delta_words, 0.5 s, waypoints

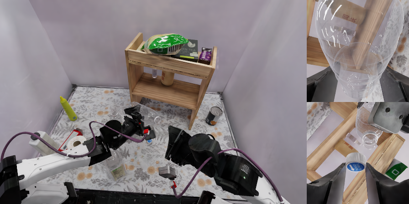R 84 511 299, -58 49 65, -63 -78 2, 29. L -34 566 428, 67 5 74, 28 91 -32, 55. Camera 866, 2 75 66, 100 -3 0

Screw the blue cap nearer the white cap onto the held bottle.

R left 9 up 20 away 5 tipaway 2 tipleft 2 close 29 L up 1 tipnear 1 close 40
